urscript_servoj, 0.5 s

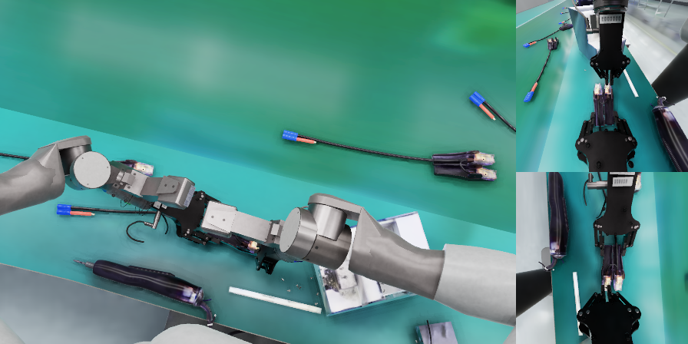R joints 74 31 -100 -114 67 62 2, 277 21 36, 1 30 -95, 100 -6 -1, 5. L joints -76 62 122 -98 -46 -19 -37, 302 111 17, -7 -84 -54, -100 9 0, 45. Camera 108 -16 1061, 29 7 -95, 25 -97 0
servoj([1.2882, 0.5328, -1.7369, -1.9953, 1.1651, 1.0842, 0.0390]) # right
rq_move(238) # right
servoj([-1.3289, 1.0907, 2.1339, -1.7037, -0.8015, -0.3308, -0.6448]) # left
rq_move(93) # left

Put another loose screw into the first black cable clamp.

servoj([1.2992, 0.5249, -1.7470, -1.9886, 1.2109, 1.0762, -0.0032]) # right
rq_move(249) # right
rq_move(154) # left
